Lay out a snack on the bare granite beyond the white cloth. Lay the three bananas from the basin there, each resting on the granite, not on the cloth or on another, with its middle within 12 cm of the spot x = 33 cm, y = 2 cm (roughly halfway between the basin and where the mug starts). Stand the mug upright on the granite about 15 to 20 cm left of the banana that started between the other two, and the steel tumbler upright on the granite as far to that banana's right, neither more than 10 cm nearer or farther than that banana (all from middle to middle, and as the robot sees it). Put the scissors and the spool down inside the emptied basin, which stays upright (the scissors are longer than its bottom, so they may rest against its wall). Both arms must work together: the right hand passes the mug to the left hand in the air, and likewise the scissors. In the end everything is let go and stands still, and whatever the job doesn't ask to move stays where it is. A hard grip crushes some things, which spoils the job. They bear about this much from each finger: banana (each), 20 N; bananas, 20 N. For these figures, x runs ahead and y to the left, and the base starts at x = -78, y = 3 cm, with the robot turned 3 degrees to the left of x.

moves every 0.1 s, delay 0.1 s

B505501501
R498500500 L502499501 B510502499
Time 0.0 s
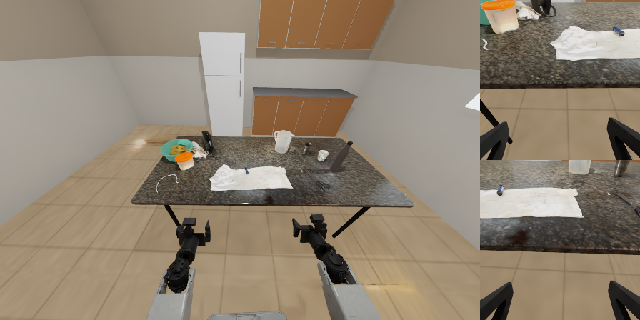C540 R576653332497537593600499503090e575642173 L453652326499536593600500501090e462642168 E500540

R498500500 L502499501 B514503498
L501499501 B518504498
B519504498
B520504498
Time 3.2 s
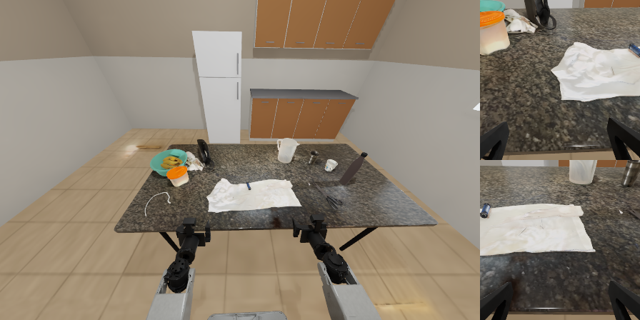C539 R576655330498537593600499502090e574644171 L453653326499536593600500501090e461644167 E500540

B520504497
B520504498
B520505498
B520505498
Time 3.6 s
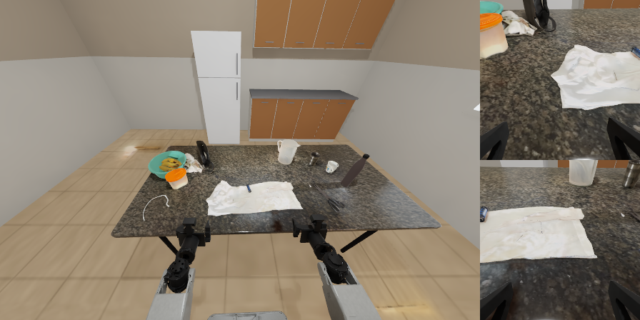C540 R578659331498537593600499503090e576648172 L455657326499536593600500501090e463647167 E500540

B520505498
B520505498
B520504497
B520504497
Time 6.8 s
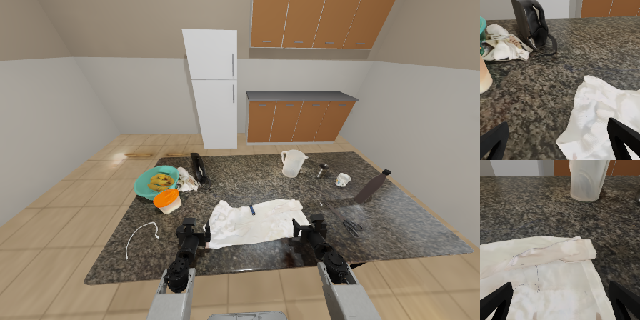C540 R578656329498537593600499503090e576645170 L455655325499536593600500501090e463645166 E500540

B520505498
B520505498
B520505498
B520505497
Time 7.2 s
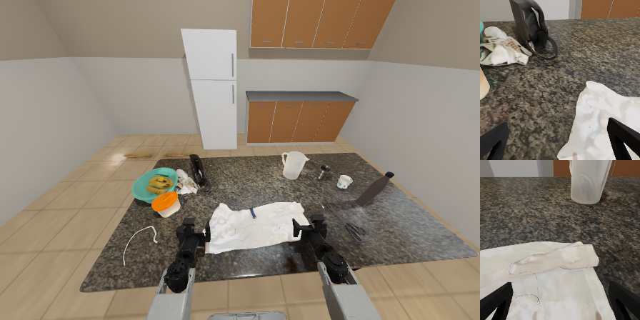C540 R579656330498537593600499502090e576645171 L456655326500536593600500500090e463645167 E500540

B520505497
B520505498
B520504498
B520504498
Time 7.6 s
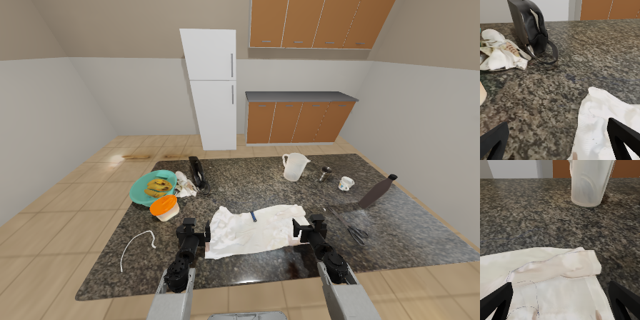C539 R577653332498537593600499503090e575642173 L454652328499536593600500501090e462642169 E500540

B520504498
B520505498
B520505498
B520505497
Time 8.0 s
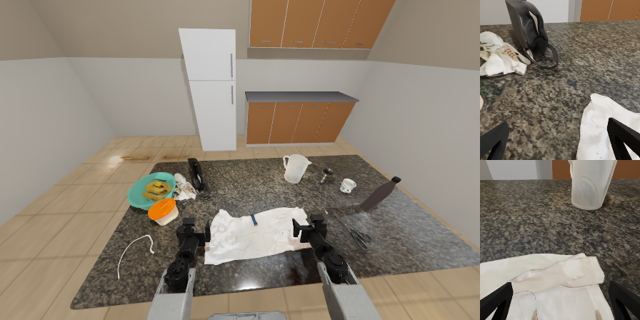C540 R579659330498537593600499503090e577648171 L456657325499536593600500501090e464648166 E500540

B519505497
B519505498
B519505498
B520504498
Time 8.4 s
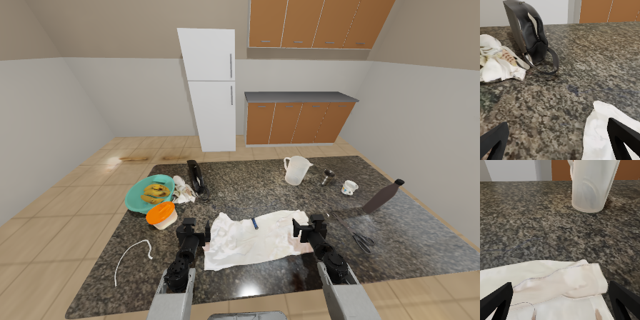C540 R576658329498537593600499503090e574647170 L453656325499536593600500501090e461647166 E500540

B520504498
B520504498
B520505498
B520505498
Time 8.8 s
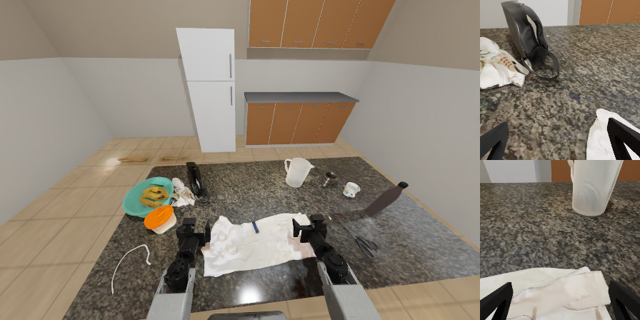C540 R578659333498537593600499503090e577647174 L455657328499536593600500501090e464647169 E500540

B520505498
B520505497
B520505497
B520505498
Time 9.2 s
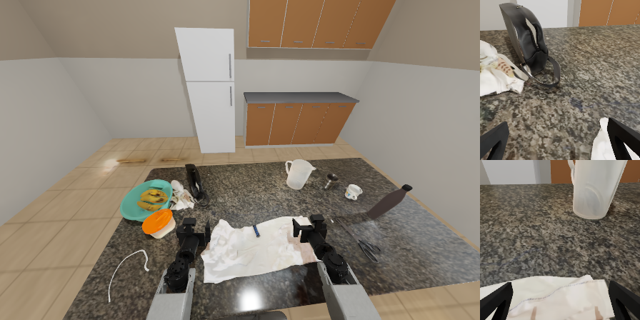C540 R577656329497537593600499503090e576645170 L454655324499536593600500501090e463645165 E500540

B520505498
B520504498
B520504498
B515503498
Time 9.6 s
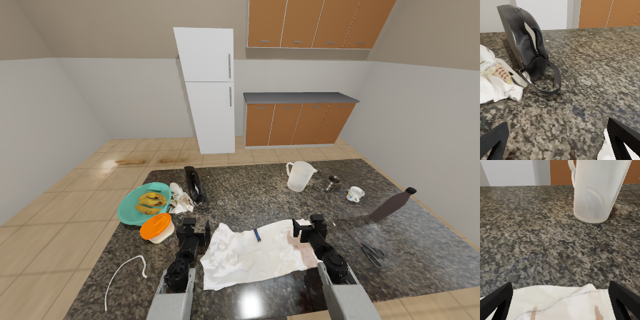C540 R572658327498537593600499503090e571647168 L449656323499536593600500501090e458647163 E500540

B510503499
B505502499
hold
hold
